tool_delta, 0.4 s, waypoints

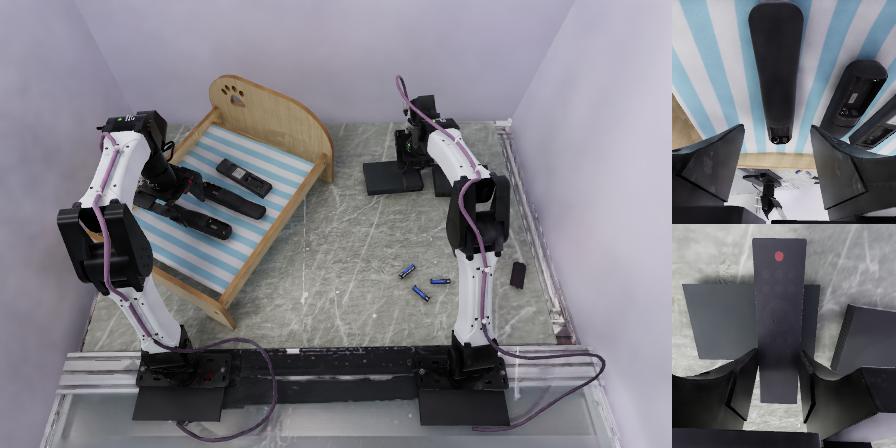R 214 880 694, -5 87 49, 99 -1 11, 41. L -329 806 504, 0 100 0, 38 0 92, 70. Camera 958, 1 86 50, 100 -2 0

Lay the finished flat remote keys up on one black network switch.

R494500520500501500459 L500502525501500500499
